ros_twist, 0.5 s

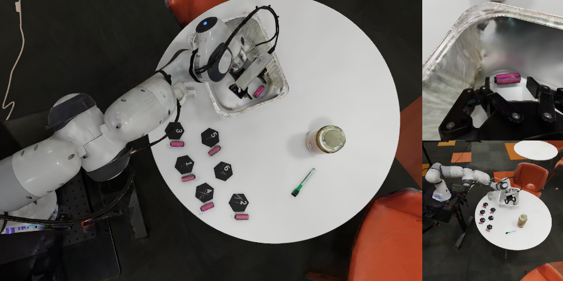R 799 164 21, 39 -49 -78, -85 -51 -11, 71. Camera 564 -71 1207, 2 9 -100, 96 -28 0

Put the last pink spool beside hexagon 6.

twist: {linear: {x: 0.001, y: 0.002, z: 0.000}, angular: {x: -0.01, y: -0.01, z: 0.00}}
gripper: {position: 0.026}
